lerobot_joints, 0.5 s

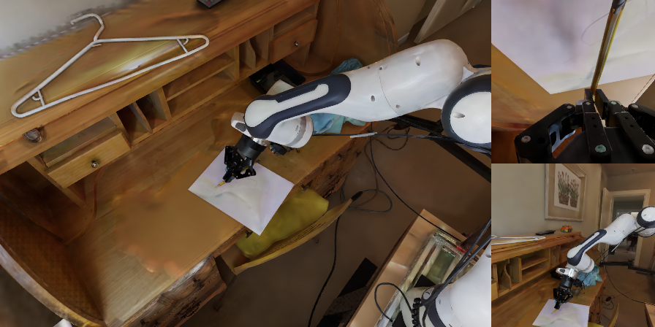R joints -38 42 38 -110 27 144 -108, 645 76 238, 13 63 -77, -98 22 1, 6. Camera 308 364 1054, 35 -38 -86, -74 -67 0
{"j1.pos": -38.5, "j2.pos": 41.6, "j3.pos": 38.2, "j4.pos": -109.7, "j5.pos": 27.3, "j6.pos": 144.1, "j7.pos": -107.7, "grip.pos": 8}

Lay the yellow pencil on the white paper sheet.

{"j1.pos": -38.0, "j2.pos": 46.0, "j3.pos": 37.4, "j4.pos": -111.1, "j5.pos": 27.1, "j6.pos": 149.8, "j7.pos": -110.8, "grip.pos": 0}
